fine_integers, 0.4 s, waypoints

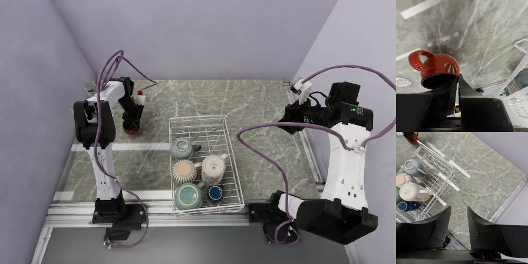R 268 -300 291, 61 52 -60, 64 -76 -1, 41. L 388 289 53, -6 -18 -98, -28 -94 19, 7. Camera -119 10 854, 51 -2 -86, -1 -100 1
26845,-29969,29125,-24033,-8715,-12000,4108,38754,28899,5278,29184,-4320,-508,728

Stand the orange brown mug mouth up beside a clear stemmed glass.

26767,-29911,29177,-24067,-8599,-12014,4118,38433,29088,4096,29336,-4125,-748,0
